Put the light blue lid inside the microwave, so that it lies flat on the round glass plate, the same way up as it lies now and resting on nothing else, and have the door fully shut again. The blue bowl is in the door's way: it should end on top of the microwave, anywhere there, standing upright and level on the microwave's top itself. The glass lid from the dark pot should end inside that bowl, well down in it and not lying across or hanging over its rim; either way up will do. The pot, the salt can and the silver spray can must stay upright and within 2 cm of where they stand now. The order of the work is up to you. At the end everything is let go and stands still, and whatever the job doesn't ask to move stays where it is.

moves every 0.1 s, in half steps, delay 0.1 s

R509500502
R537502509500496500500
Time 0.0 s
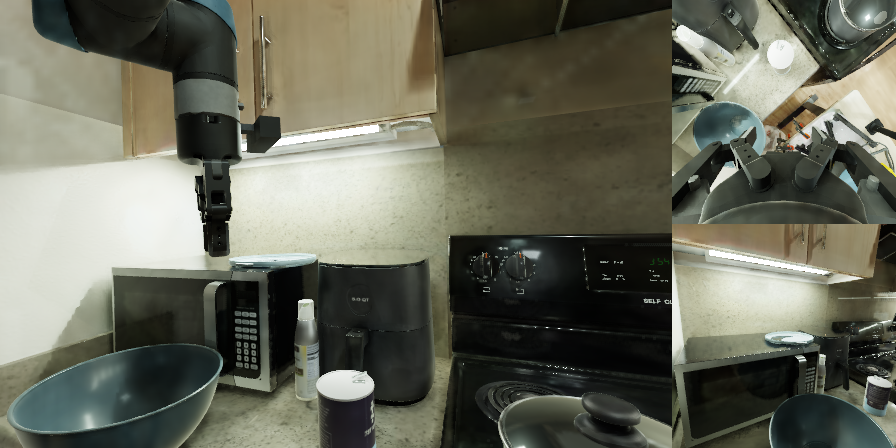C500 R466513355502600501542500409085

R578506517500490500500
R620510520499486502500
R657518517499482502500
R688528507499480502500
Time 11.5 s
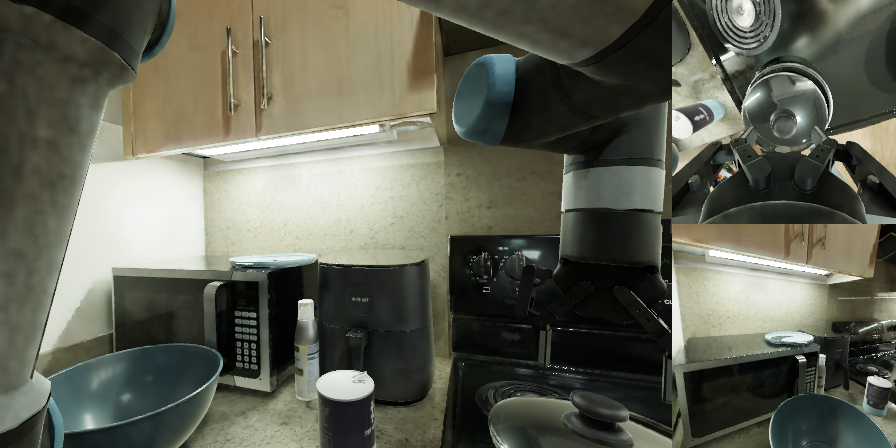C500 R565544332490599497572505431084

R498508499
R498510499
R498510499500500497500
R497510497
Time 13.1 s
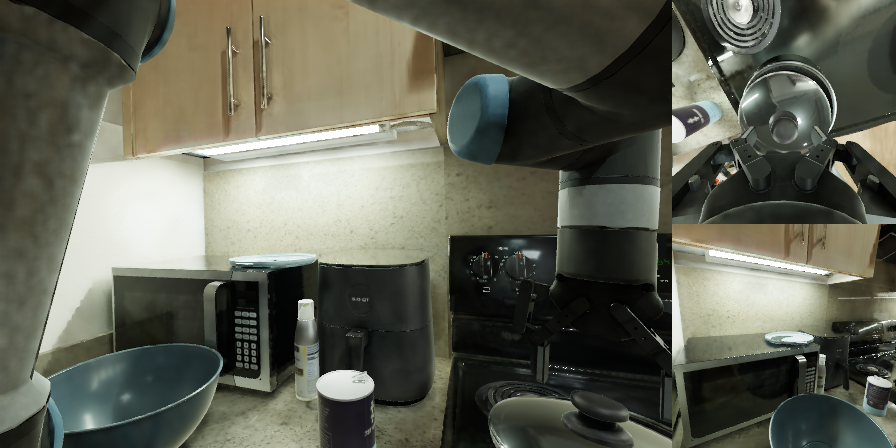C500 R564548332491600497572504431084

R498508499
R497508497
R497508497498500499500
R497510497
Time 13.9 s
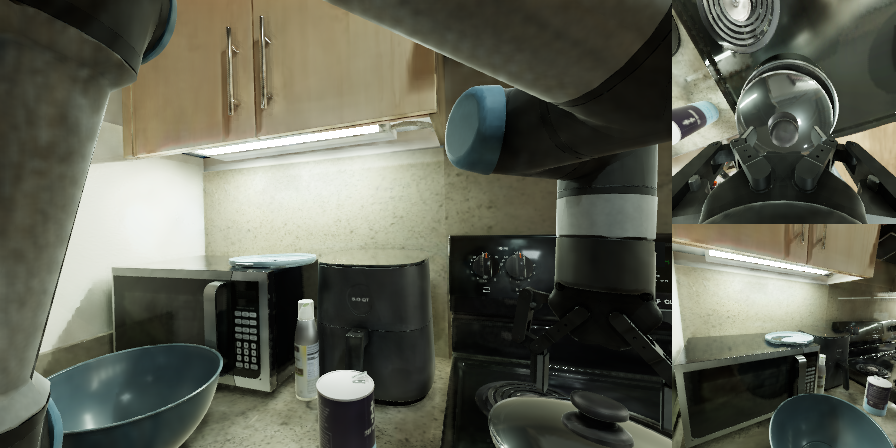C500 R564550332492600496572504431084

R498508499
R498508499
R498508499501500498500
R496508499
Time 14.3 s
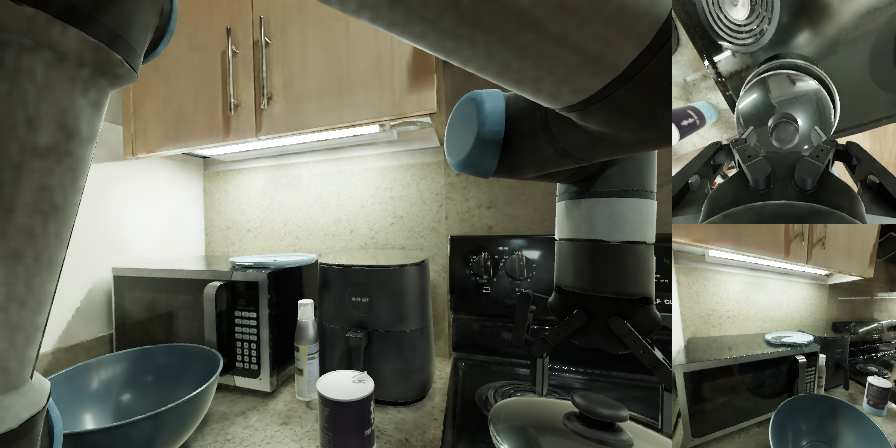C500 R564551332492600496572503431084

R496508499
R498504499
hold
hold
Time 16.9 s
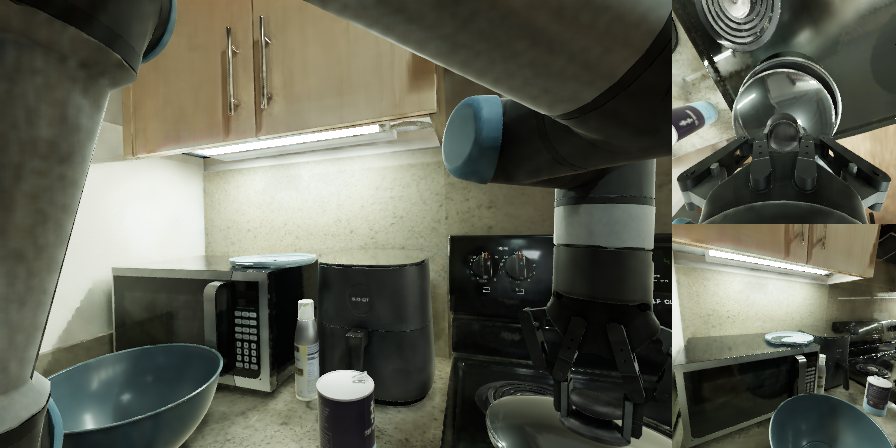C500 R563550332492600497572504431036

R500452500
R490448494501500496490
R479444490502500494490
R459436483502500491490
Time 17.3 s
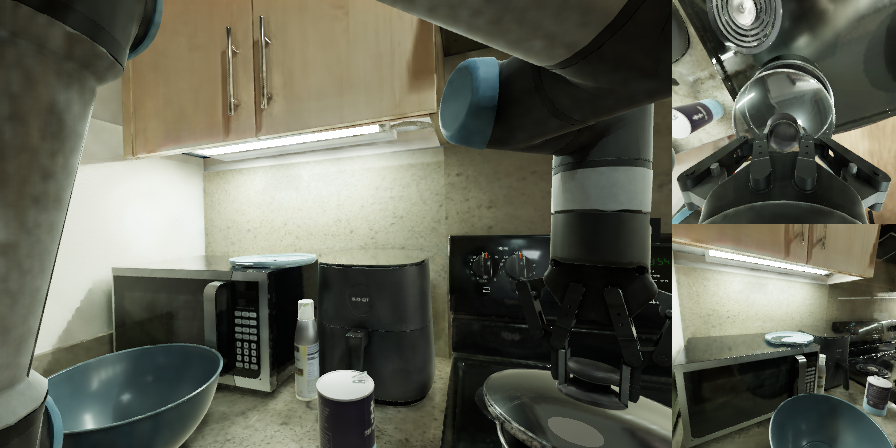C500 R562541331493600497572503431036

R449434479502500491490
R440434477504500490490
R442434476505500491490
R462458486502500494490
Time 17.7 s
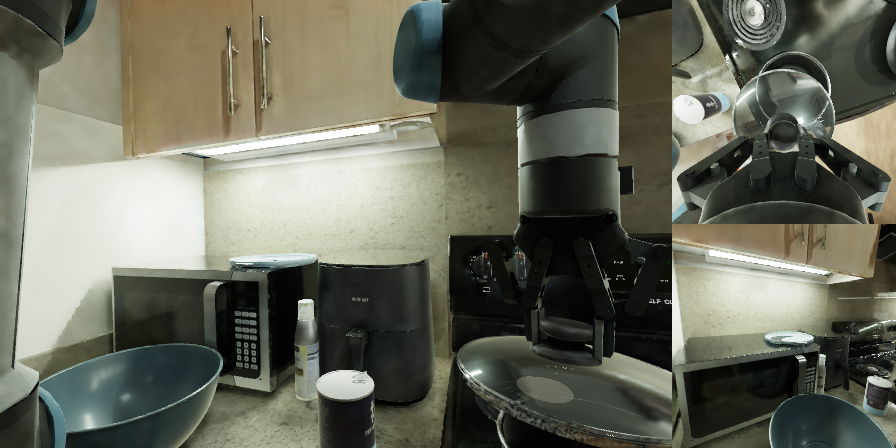C500 R552530327499600499573500431036

R484482494
hold
hold
hold
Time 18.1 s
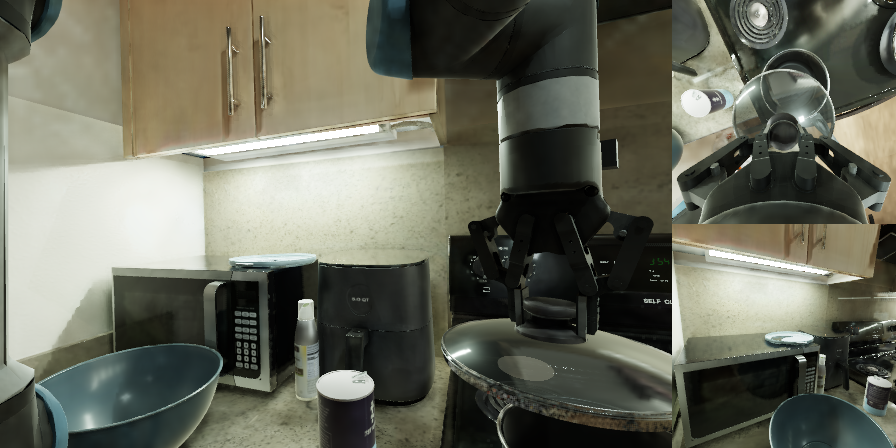C500 R550527326500600500573500431036

R495502509500496500490
R479504537500484500490
R453508576500466500490
R422510615500448500490
R389512640500432500490
R359514656500420500490
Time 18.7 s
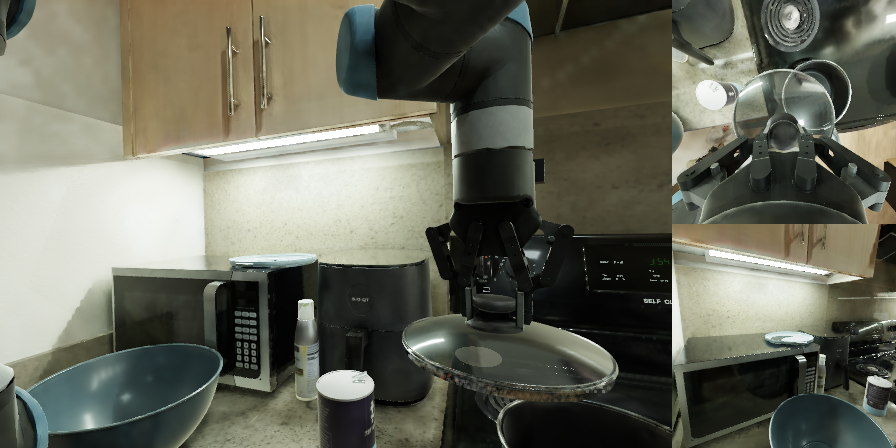C500 R538529344499600499589500454036

R328516661501408498490
R301518656501400498490
R276520642501394498490
R259522622500392500490
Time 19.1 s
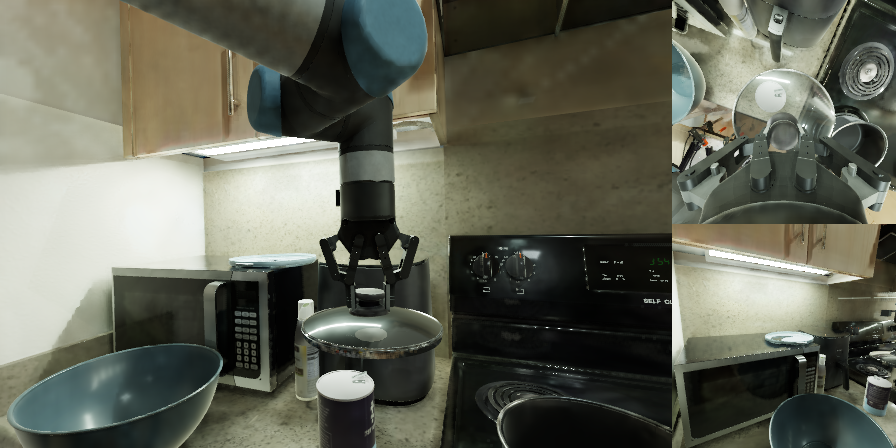C500 R504533372500600500599500513036

R249524594500392500490
R247524566500392500490
R254522536500396500490
R270520512500402500490
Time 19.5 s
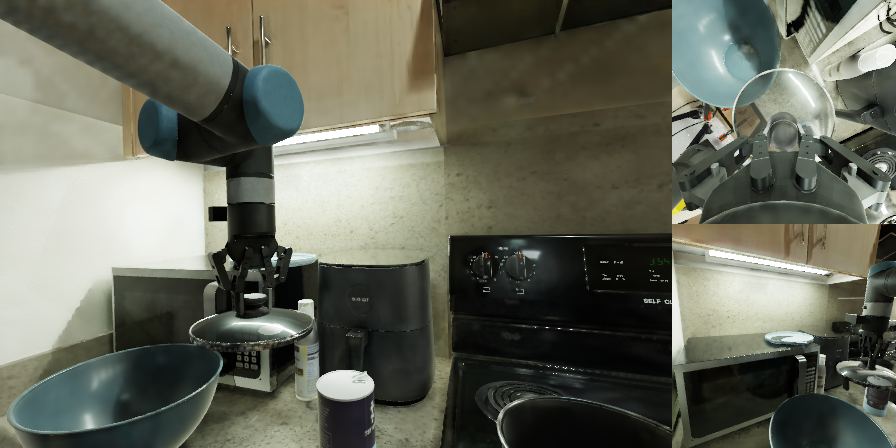C500 R458537386500600499569501573036

R294520490500412500490
R323518478501422498490
R356514473503436500490
R395510475502452501490
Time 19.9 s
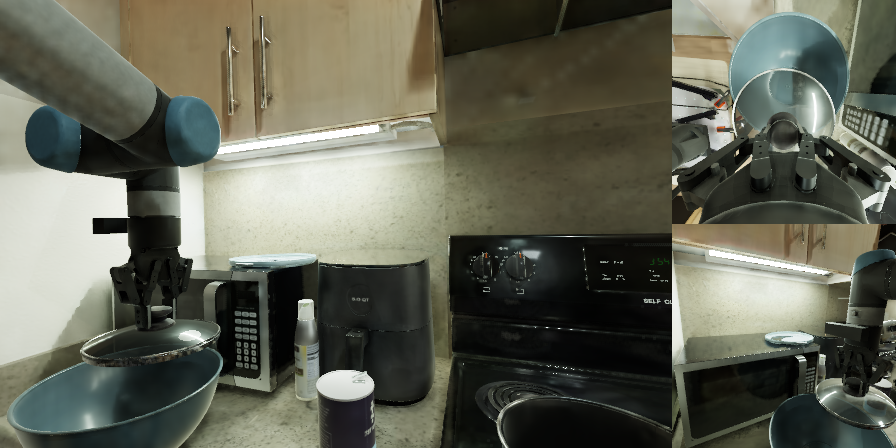C500 R424541383500600500524500597036

R436506482500470500490
R473502492500486500490
R493500496
hold
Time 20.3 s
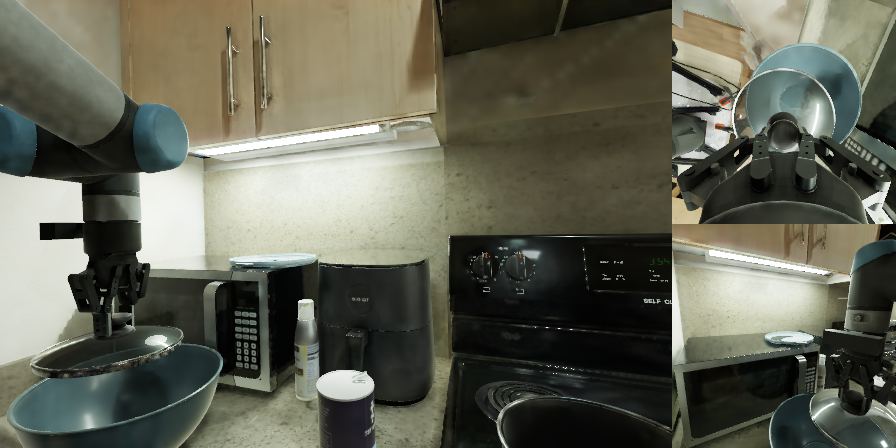C500 R416542381500600500512500599036

hold
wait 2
R499516510
R499558531
R497614556
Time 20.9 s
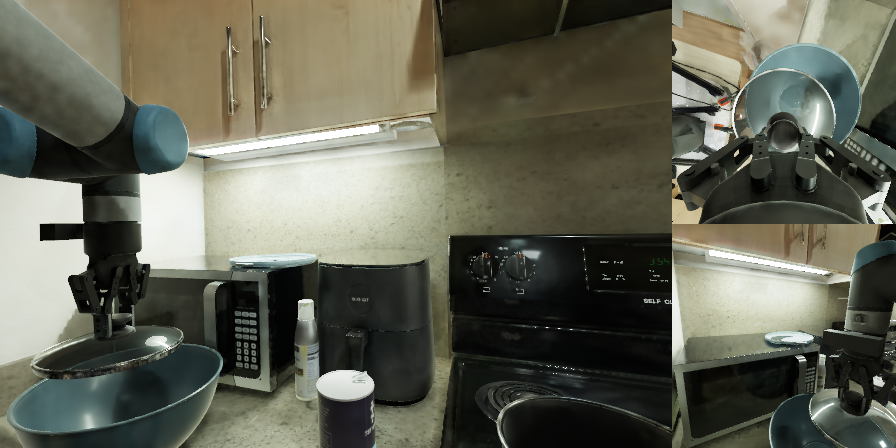C500 R416545383500600500511500599036

R493658563
R490672555
R487656536
R490608518
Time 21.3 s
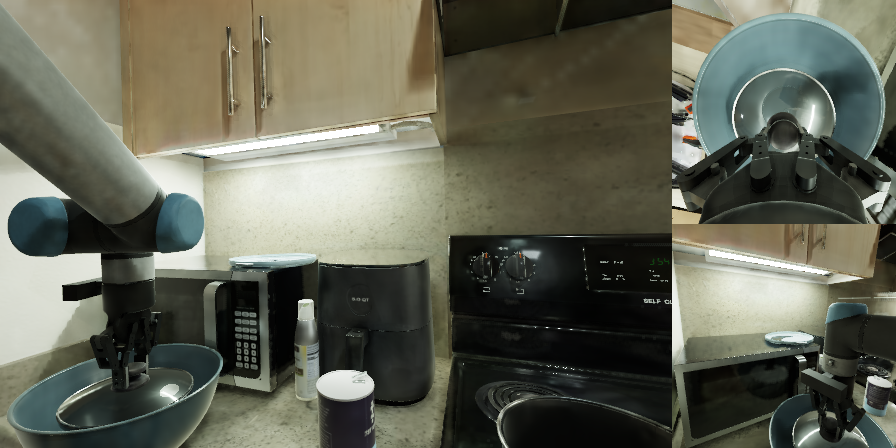C500 R415573393500600500511500599036

R493552505
R497516500
R498504499
hold
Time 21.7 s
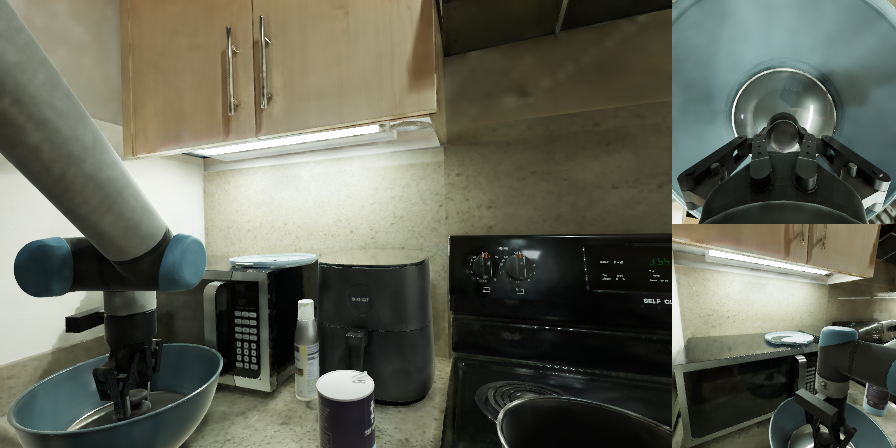C500 R414580394500600500511500599035

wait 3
R500504500
R500504500
R500506500
R500506500
R500508500
R500506500
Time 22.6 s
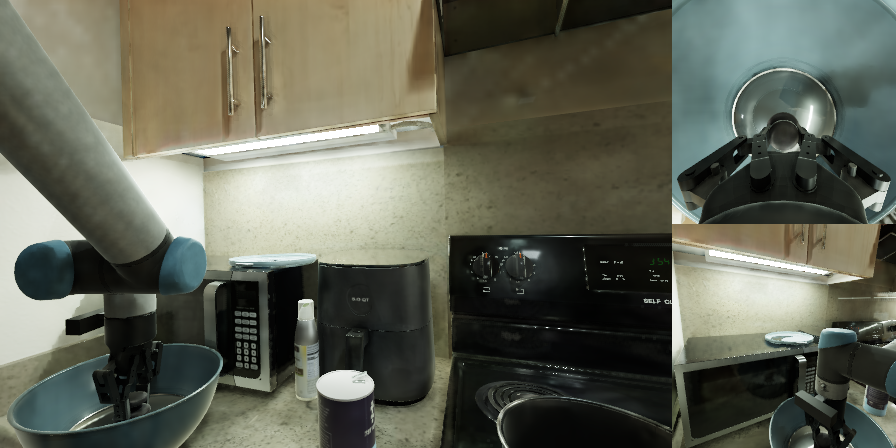C500 R414581394500600500511500599035

R498506499
R498506499
R498508499
R500508500
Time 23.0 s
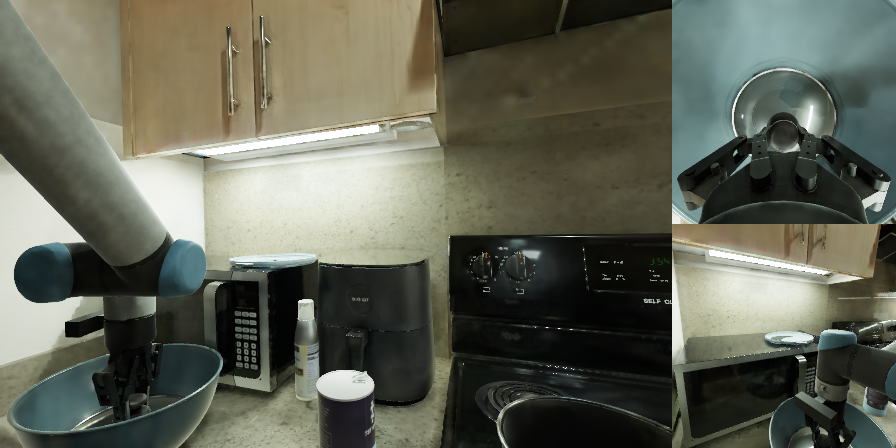C500 R414581394500600500511500599035

R500508500
R500508500
R500508500
R501508498
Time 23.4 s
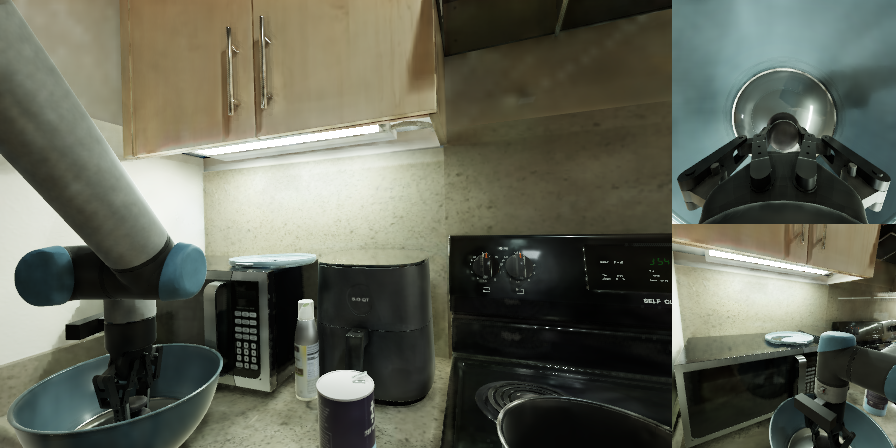C500 R414583394500600500511500599035

R501506498
R501506498
R500506500
R500508500
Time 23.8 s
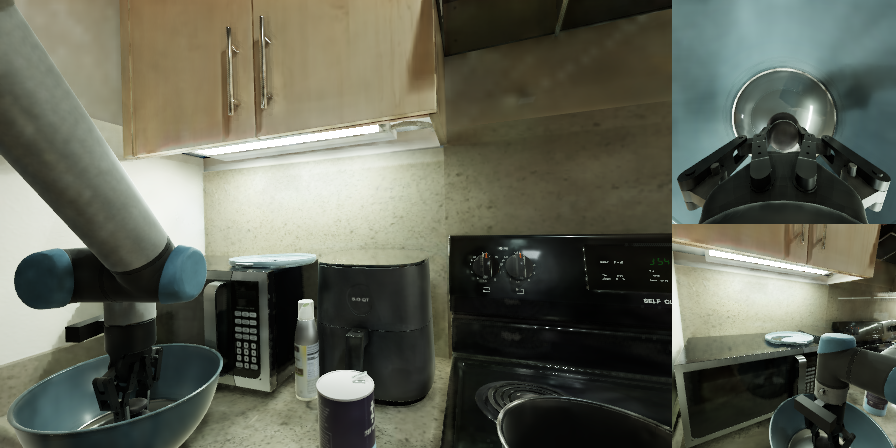C500 R414583394500600500511500599035

R500508500
R501508498
R501508498
R501508498
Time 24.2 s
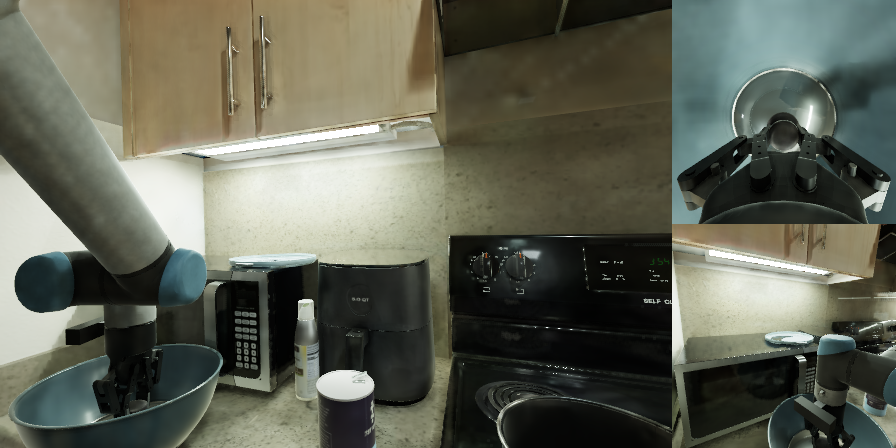C500 R414584394500600500511500599035

R500500500
R500500500
hold
hold
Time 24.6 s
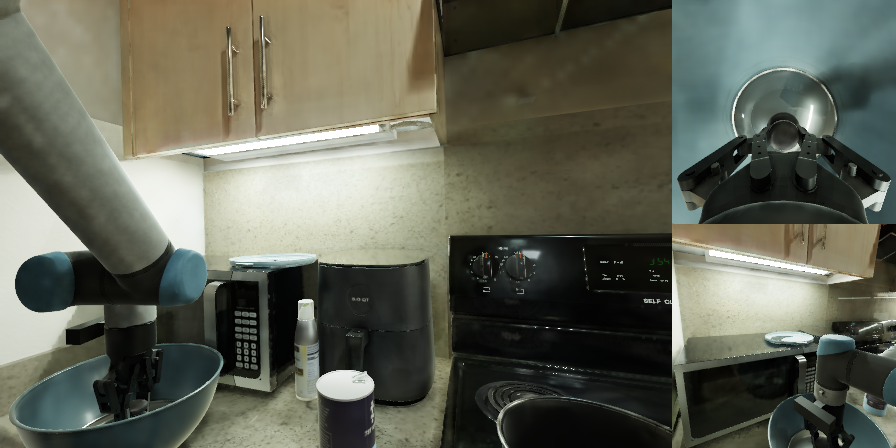C500 R414584394500600500511500599035

hold
hold
R500500500501500498521
R500500500501500498521
R500500500500500500521
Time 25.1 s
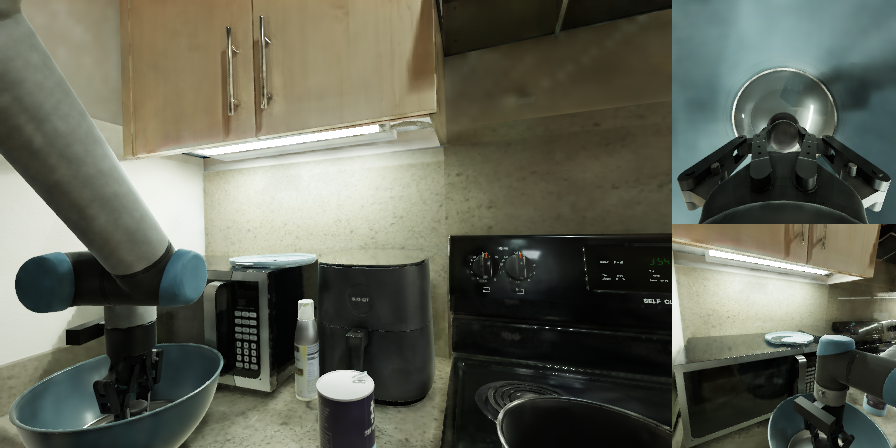C500 R414584394500600500511500599042

R500500500500500500514
hold
hold
hold
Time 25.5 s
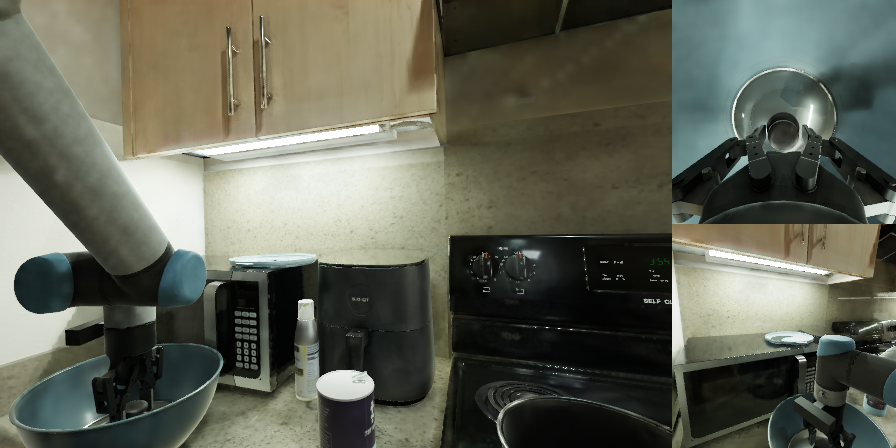C500 R414584394500600501511499599056

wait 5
R504458493
R507416485
R523392462
R534402442
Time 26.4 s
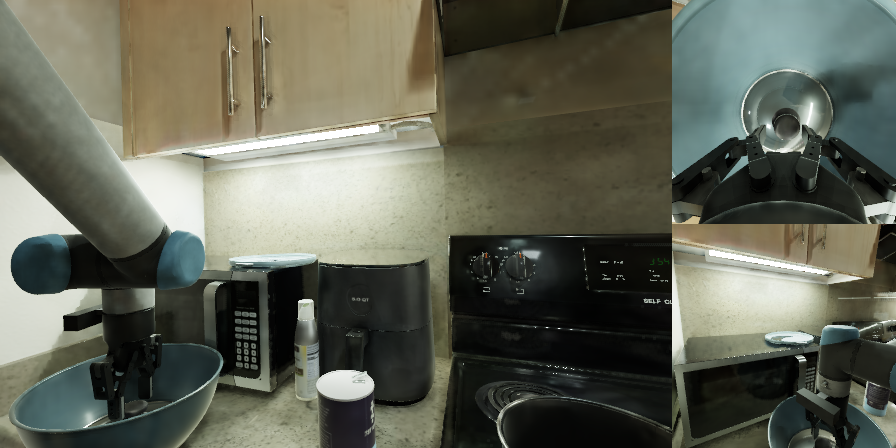C500 R415573391500600500511500599056

R543408426
R543408426
R528442453
R511474481
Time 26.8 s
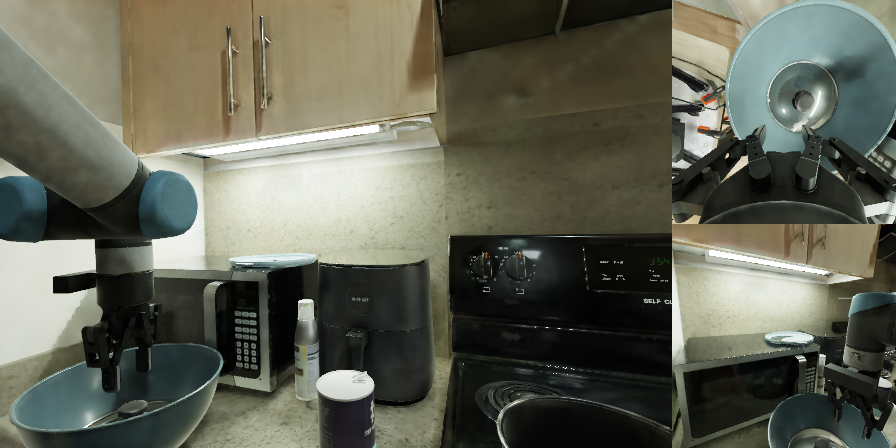C500 R423558378500600500511500599056

hold
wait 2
R501498498502498501500
R507498492503494503500
R513498485505488504500
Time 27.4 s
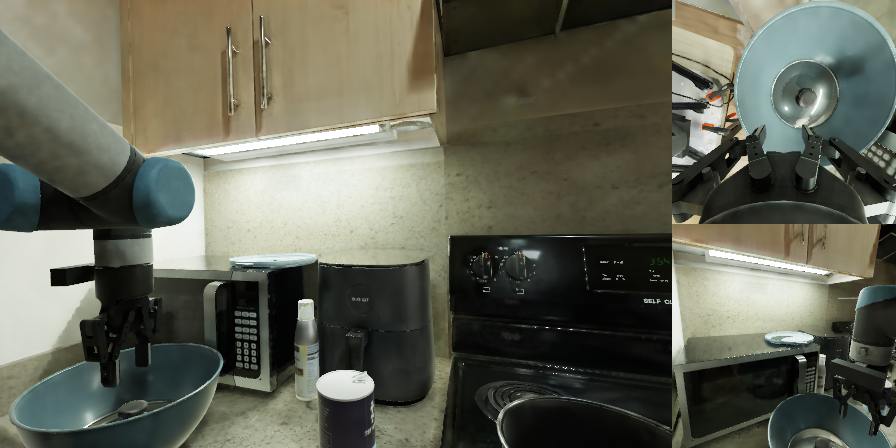C500 R423558378500600501510499599056

R518496476506482505500
R521496470508476507500
R523498464510470506500
R523500462512468508500
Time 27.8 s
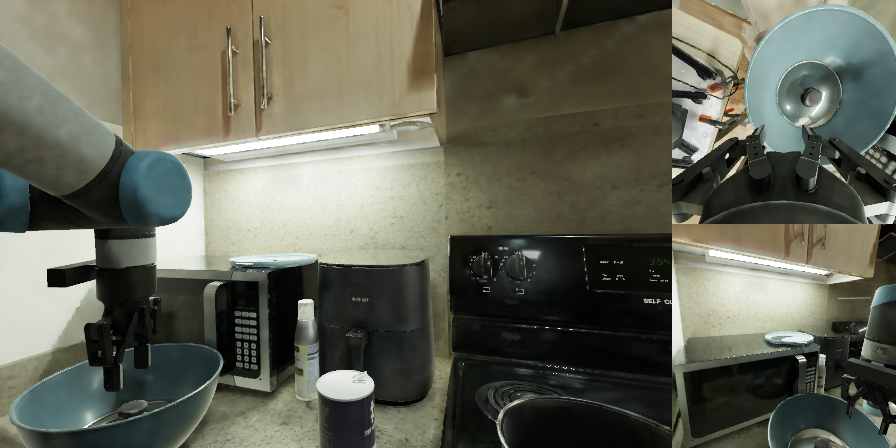C500 R426557373495600505496495600056

R523502459513466506500
R520502462516466506500
R519506463517464502500
R515508468518466500500
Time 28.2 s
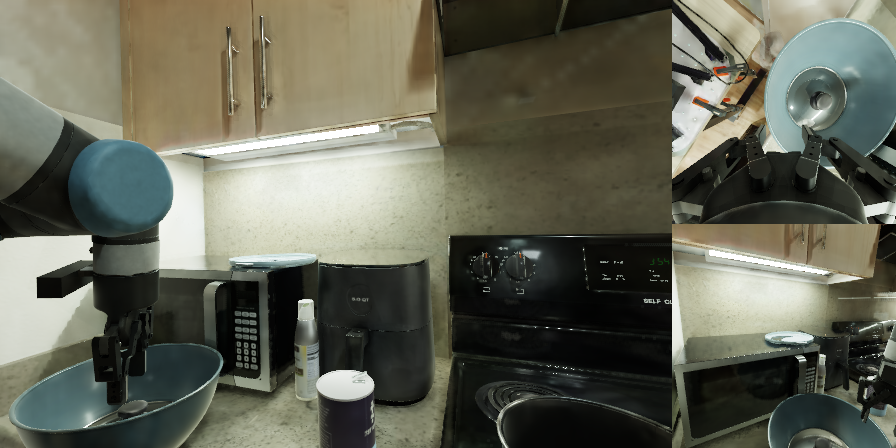C500 R430558366490599513475485596056

R512510471517468499500
R510510477514472499500
R509508481513478498500
R506506487510484498500
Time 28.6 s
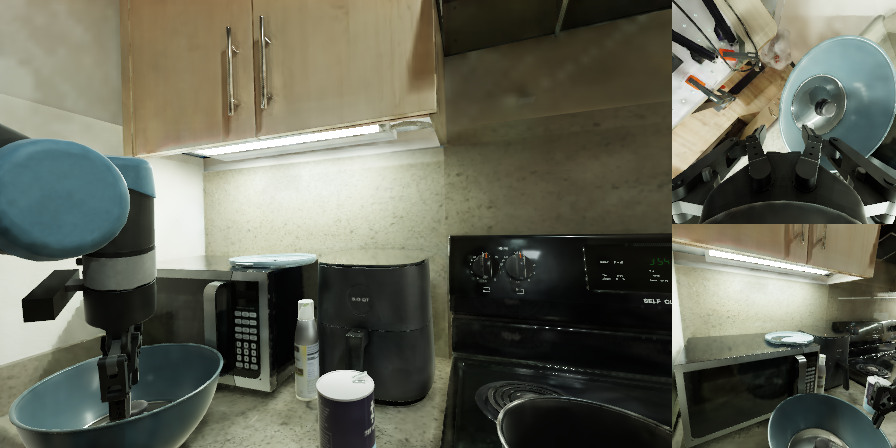C500 R432559361488597520458477588056

R504504490507490498500
R501502496503494500500
hold
hold
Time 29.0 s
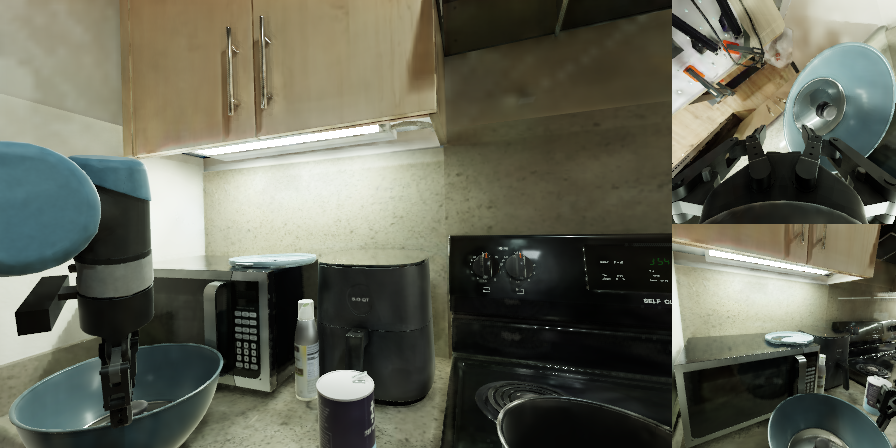C500 R432560360488597523454474585056

hold
hold
R499520504
R493558515
R484590518
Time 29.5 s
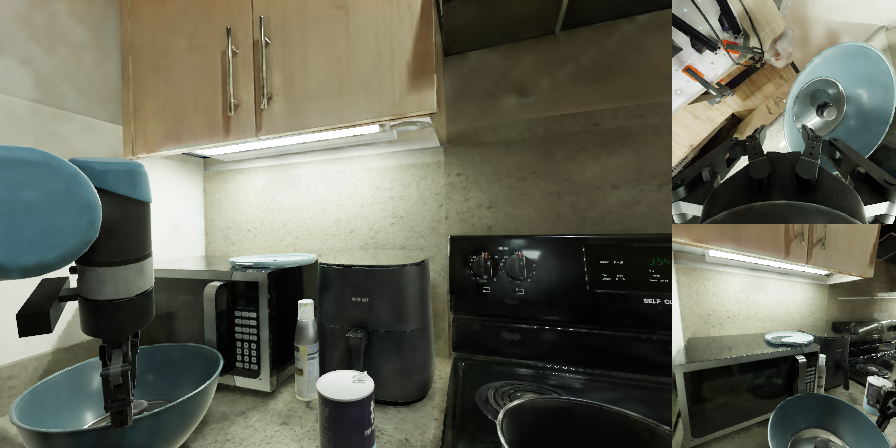C500 R432563361488597523454474585056

R481584513
R488546505
R496514502
hold
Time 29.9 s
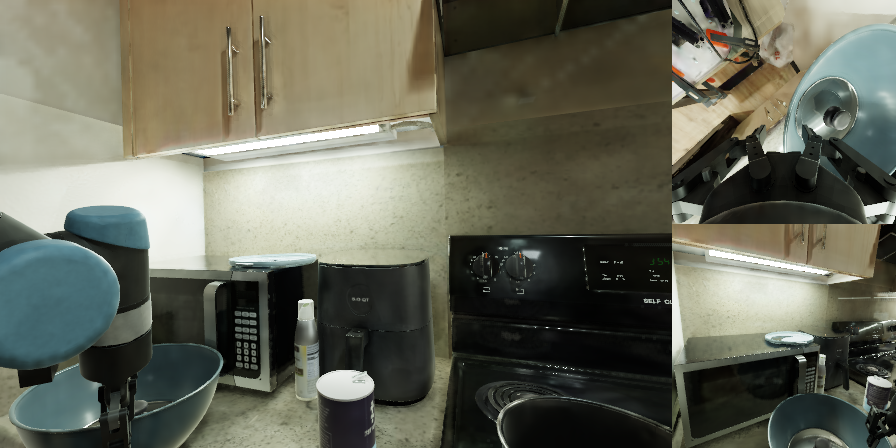C500 R430574363487597523454474585056

hold
hold
R500500500500500500460
R500500500500500500460
R500500500500500500460
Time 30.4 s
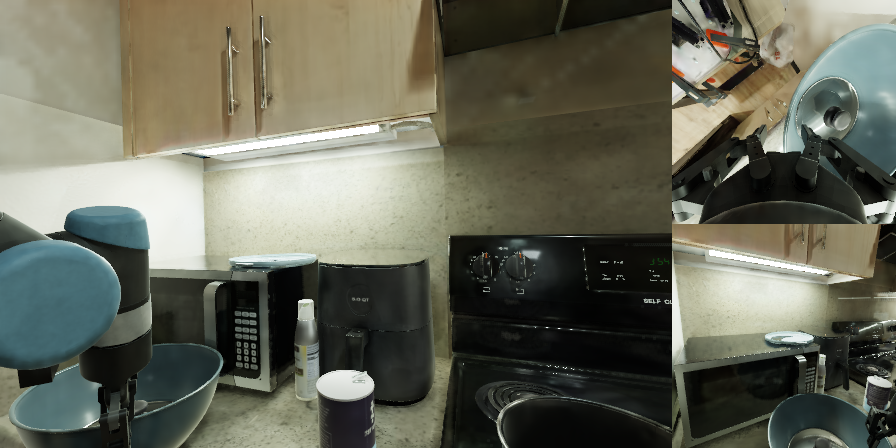C500 R430574363487597523454474585038

R500500500500500500461
R500500500500500500477
R500500500500500500487
R500500500500500500494
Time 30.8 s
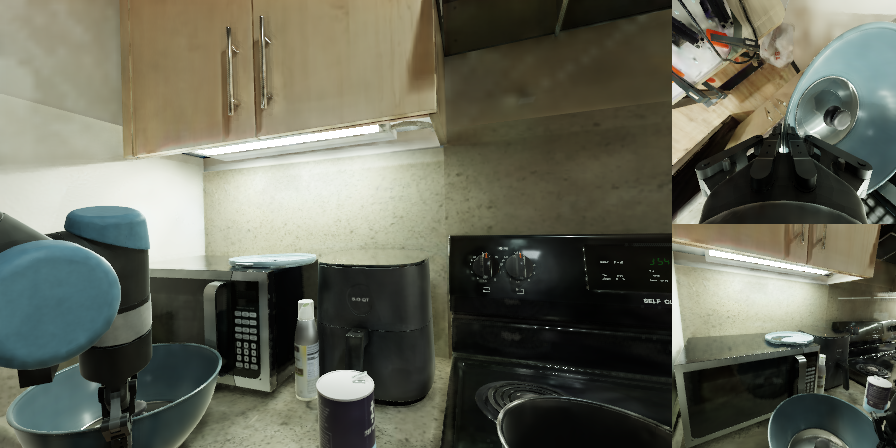C500 R430574363487597522454474585006

R500500500500500500494
R500500500500500500494
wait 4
R498476493
R493452486
R493422486
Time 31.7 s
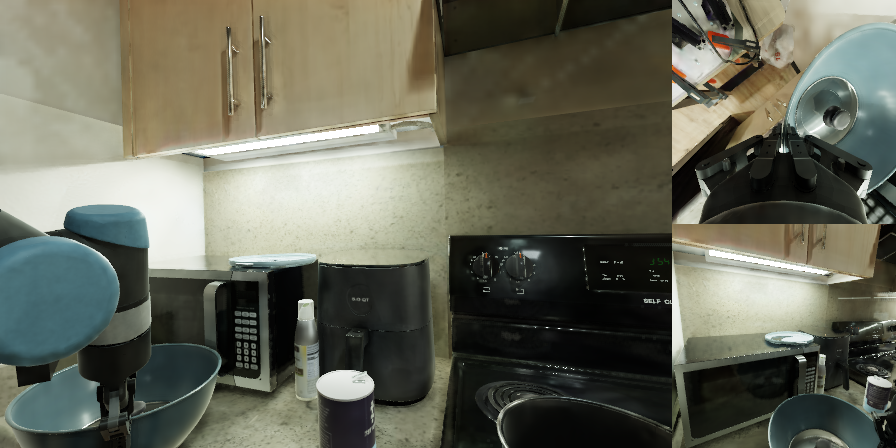C500 R429570362487597522454475585006

R497412492
R501394498
R503386500
R503378503
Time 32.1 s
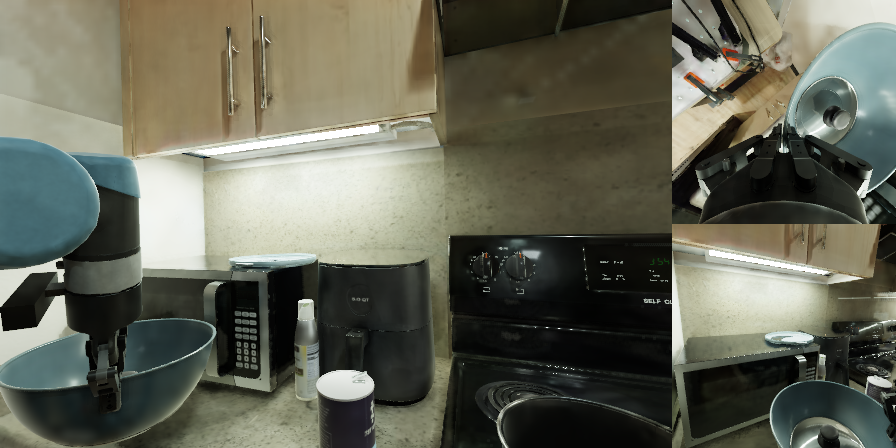C500 R428553360487597522454475585006

R503380503
R502380504
R500380503
R502378501
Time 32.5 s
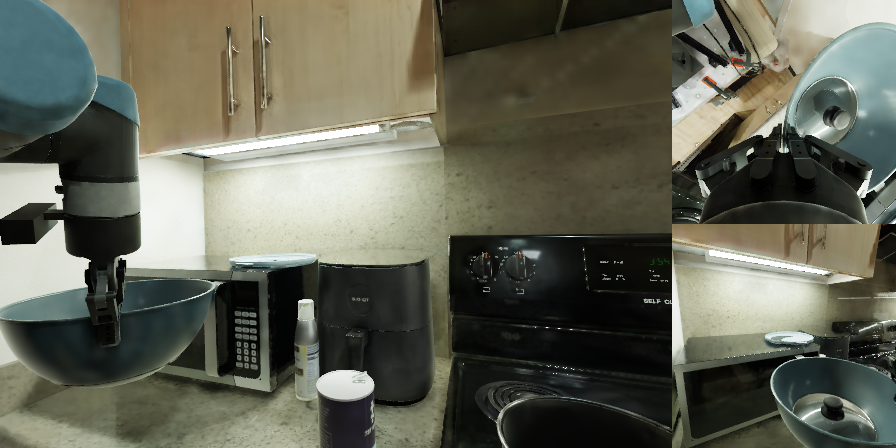C500 R429533360487597522454475585006

R502378501
R502378501
R500380503
R500380503
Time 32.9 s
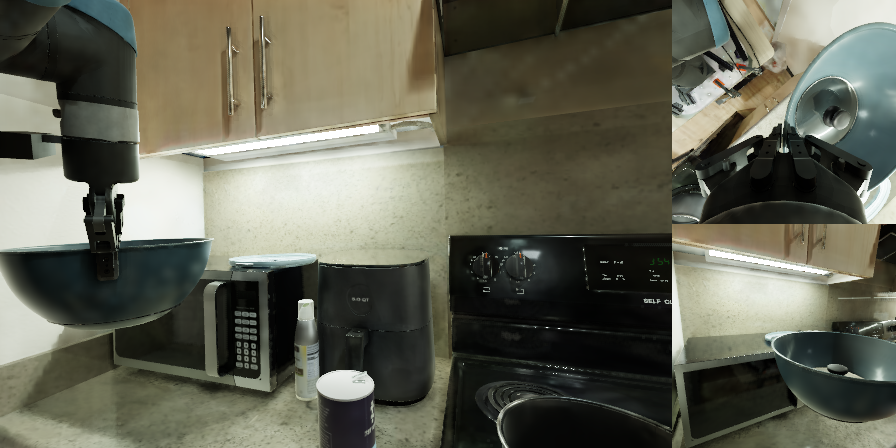C500 R429511360487597522454475585006

R500380503
R502422501
R502464501
R500498500
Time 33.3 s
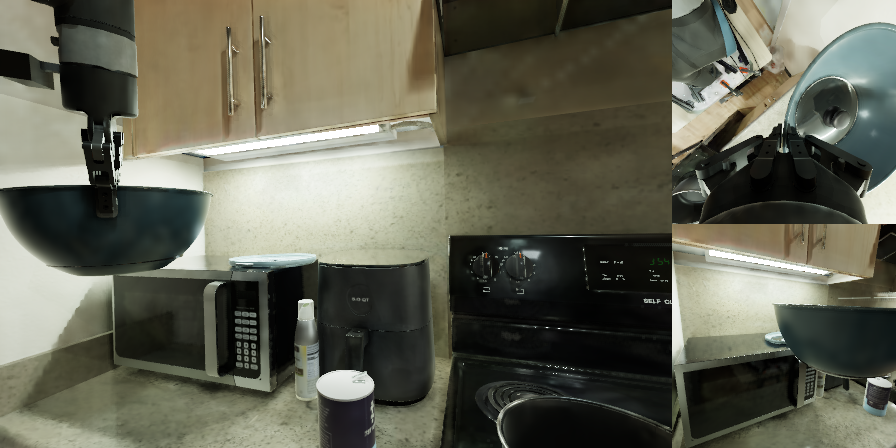C500 R429497360487597522454475585006

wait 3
R500494506
R504488520500504500493
R507478543498510499493
R512470569496514499493
R509466593496518499493
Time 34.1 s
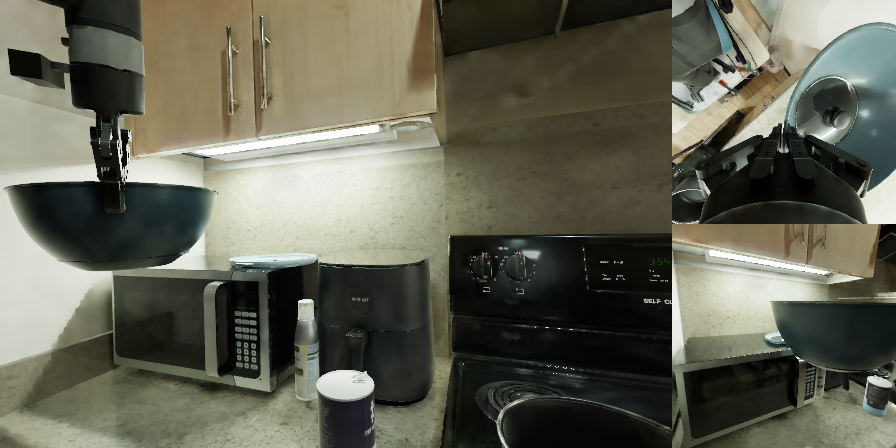C500 R430494367489597522458476587006

R507466614496522499493
R498470636497526497493
R487476655498526496493
R469488669500528497493
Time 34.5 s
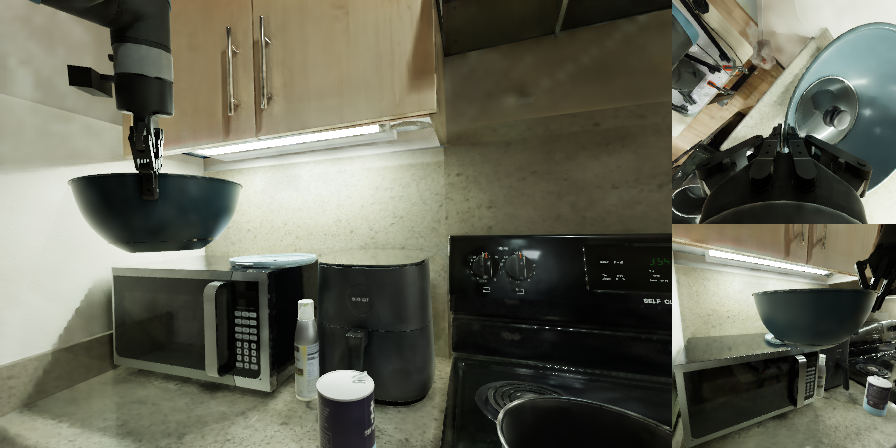C500 R430488390493598520471479593006

R452500678501528498493
R435512679501530498493
R420524674503528500493
R408534664504526498493
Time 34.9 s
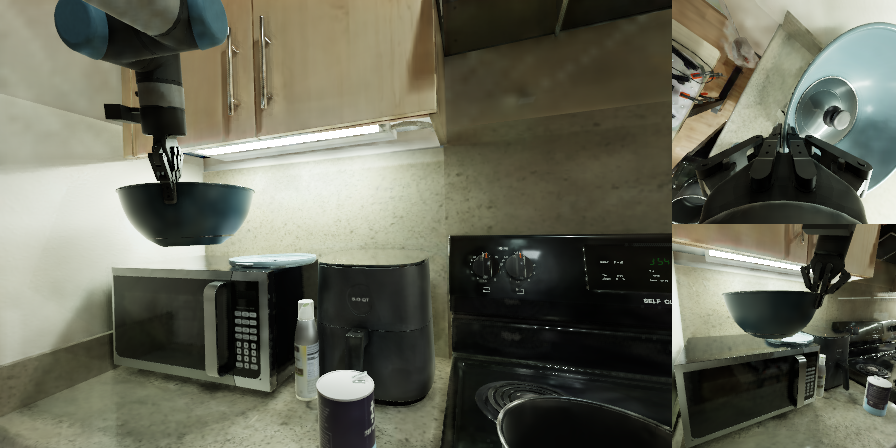C500 R419490421498598522488478597006

R403540646506524500493
R402542625506522500493
R411540600504518501493
R429534573504514501493
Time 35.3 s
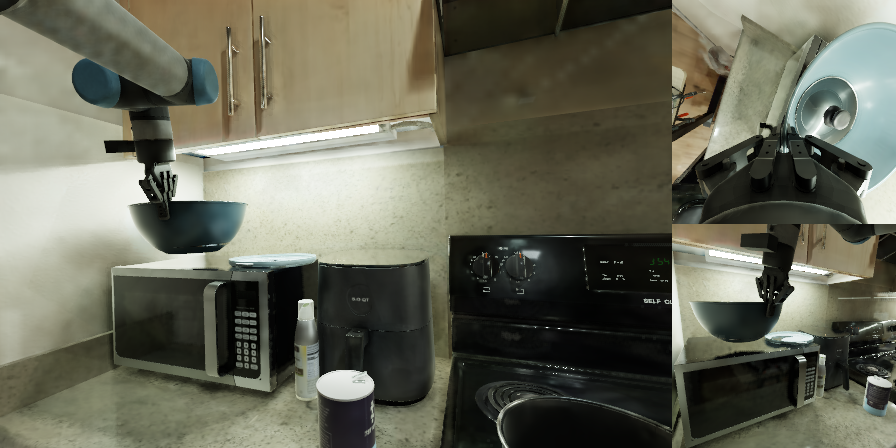C500 R402498445501597524502476597006

R455520546503508500493
R482508521
R495500509
hold
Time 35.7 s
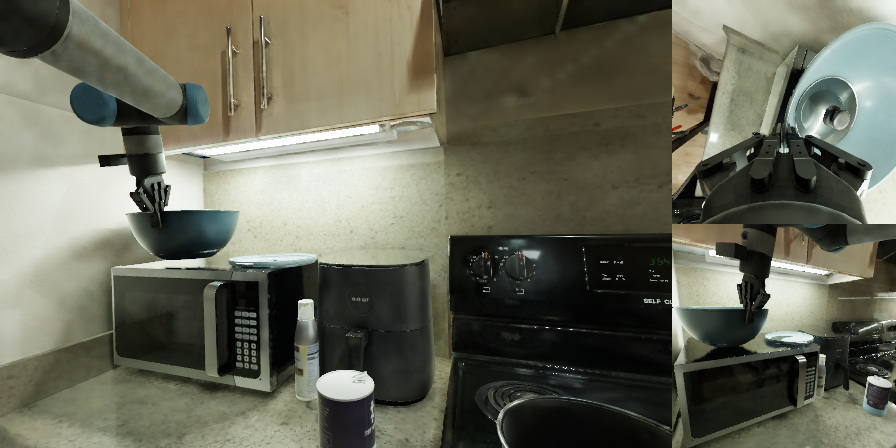C500 R397501450501597525506475597006

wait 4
R500502500
hold
R500506500
R500506500
R501508498
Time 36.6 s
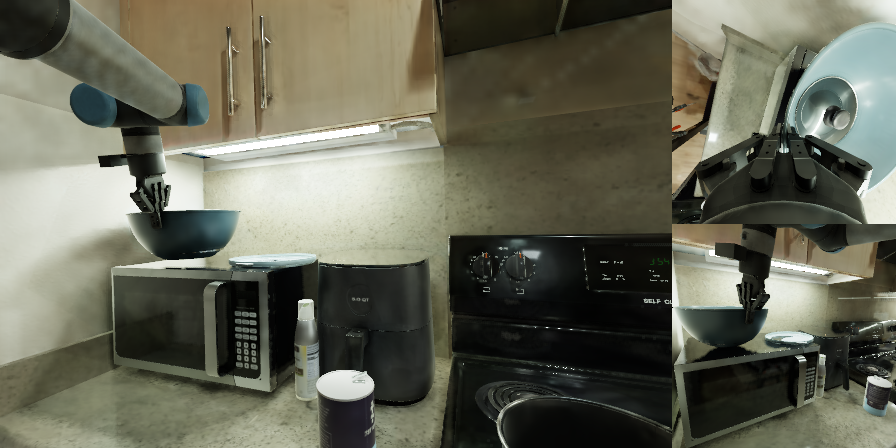C500 R397501451502597526505474596006

R500508497
R500510497
R500506497
R501506498
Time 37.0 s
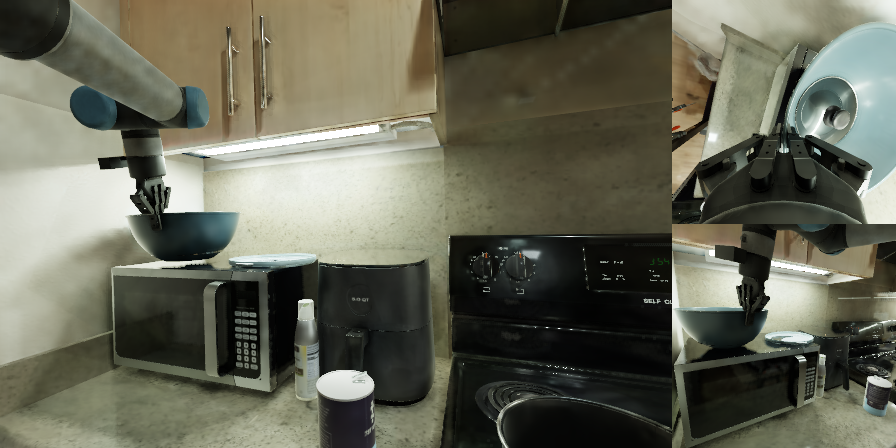C500 R396502451502597526505474596006

R501506498
R501508498
R500508497
R500508497
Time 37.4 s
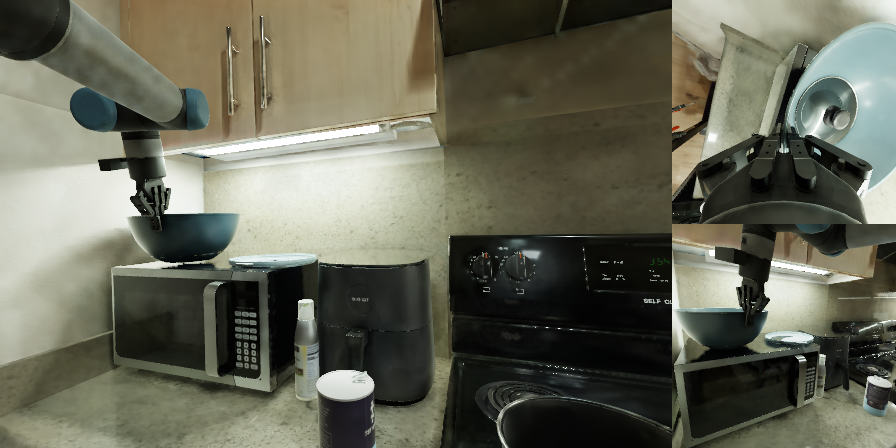C500 R396503451502597526505474596006

R500506497
R501508498
R501508498
R501508498
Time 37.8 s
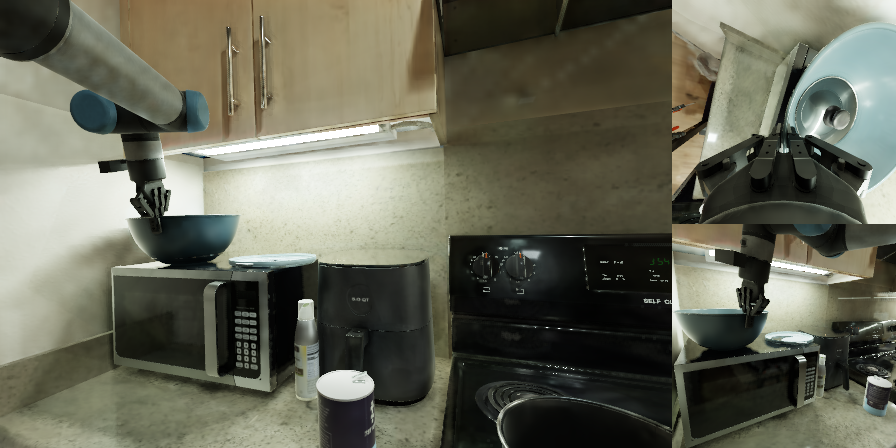C500 R396504451502597526505474596006

R503508497
R503508497
R501508496
R500506497
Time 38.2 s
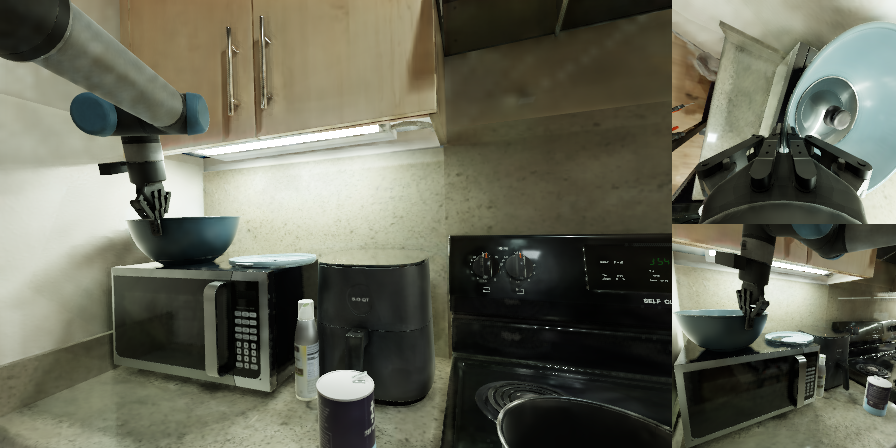C500 R396505451502597526505474596006

R501508496
R501508496
R501510496
R500500500
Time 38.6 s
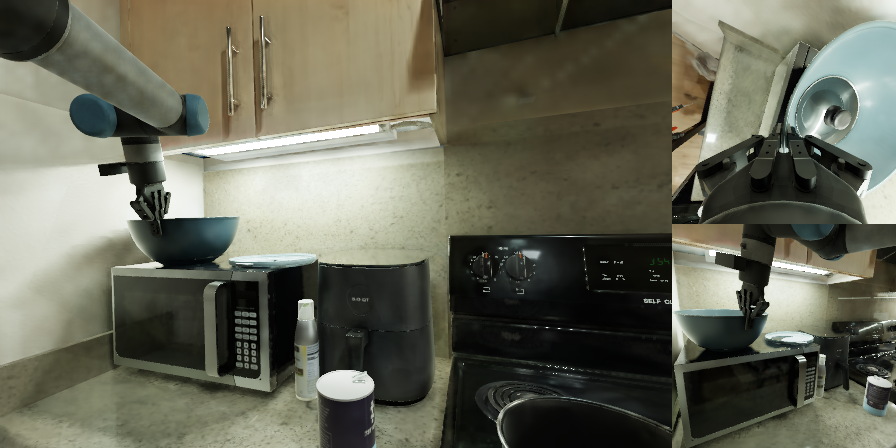C500 R396505451502596526505474596006

hold
hold
R500506497
R500506497
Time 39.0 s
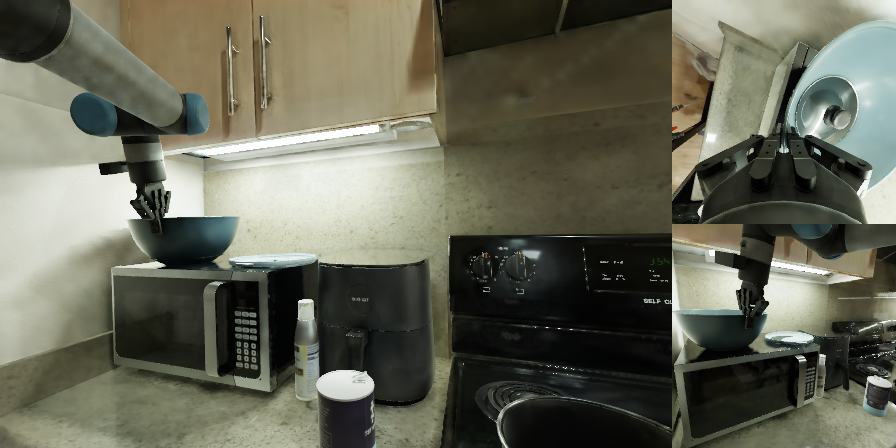C500 R396505451502597526505474596006

R500504497
hold
R501502498502500501534
R501502498502500501534
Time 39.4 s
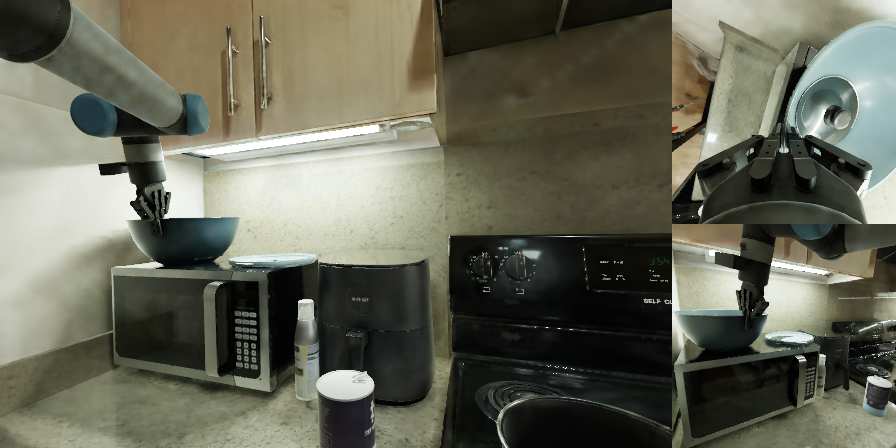C500 R396505451502597526505474596006

R500502500500500500534
R500500500500500500521
R500500500500500500508
hold
